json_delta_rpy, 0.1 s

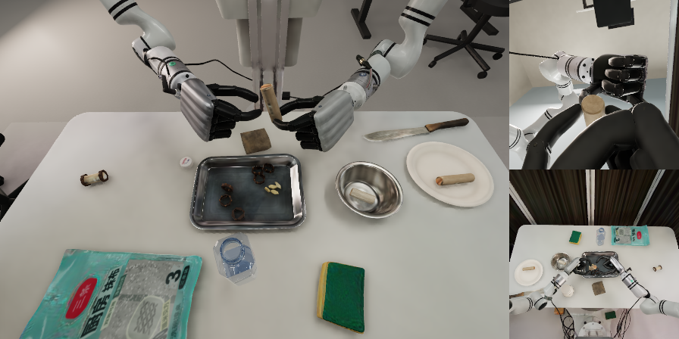R 409 -19 199, -19 95 23, 97 15 17, 38, tips -36 91 122, -52 122 139, -39 71 78, -49 76 61, -64 78 50. L 409 21 168, -21 -97 11, 96 -19 19, 20, tips 19 96 118, 42 116 141, 33 73 79, 47 77 69, 61 81 58. Camera 719 7 469, -53 -6 -84, -5 100 -4

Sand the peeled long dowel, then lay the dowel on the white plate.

{"right": {"position": {"x": -2.2, "y": -8.4, "z": -5.8}, "rotation": {"roll": -4.9, "pitch": -1.9, "yaw": 1.4}, "grip": 0.50, "index": {"index_x": -0.1, "index_y": 1.0, "index_z": 0.2}}, "left": {"position": {"x": -3.8, "y": 1.4, "z": -8.3}, "rotation": {"roll": 3.0, "pitch": -2.3, "yaw": -2.2}, "grip": 0.00}}
